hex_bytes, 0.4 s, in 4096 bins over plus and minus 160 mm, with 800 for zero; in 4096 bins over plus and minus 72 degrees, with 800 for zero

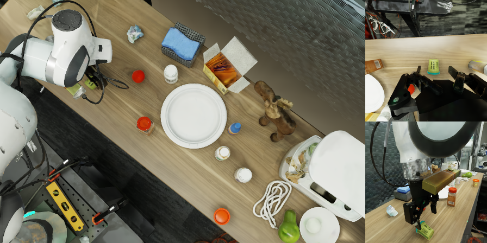R -292 1138 324, -9 99 -14, -75 3 66, 83. Camera 1212, 0 99 16, 100 0 0

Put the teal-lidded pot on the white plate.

7588037D07F2A4380E036
